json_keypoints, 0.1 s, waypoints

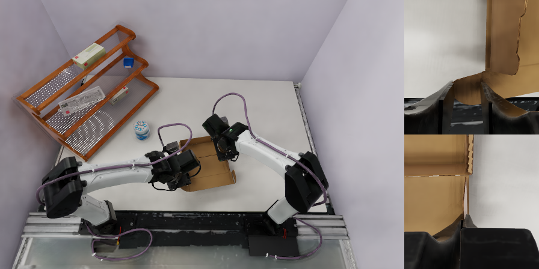R 245 -133 95, 37 -5 -93, 24 -96 15, 2. L 141 32 80, 37 -17 -91, 23 -93 27, 31. Camera -184 1 969, 52 -4 -85, 0 -100 5
{"right": {"points": [200.9, -126.3, 206.4, 242.1, -122.5, 93.3, 247.3, -143.2, 96.5]}, "left": {"points": [97.2, 53.1, 190.1, 147.2, 8.5, 87.3, 135.3, 56.1, 73.5]}}

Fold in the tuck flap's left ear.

{"right": {"points": [200.8, -122.0, 206.7, 241.6, -116.6, 93.6, 246.2, -135.9, 96.1]}, "left": {"points": [103.9, 26.4, 204.5, 150.3, 2.9, 95.0, 142.8, 36.0, 90.1]}}
